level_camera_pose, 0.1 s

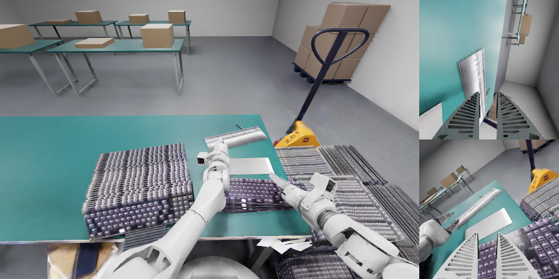R 263 552 398, -16 47 87, 84 52 -13, 39. L 66 591 647, 14 34 93, -11 -93 36, 36. Base. Camera 675, 0 66 75, 100 0 0
R566638350484547587584552487039 L517648412514534593489407536036 B500500500

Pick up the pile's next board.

R567639350483549586580558482040 L516642409514534593489407536043
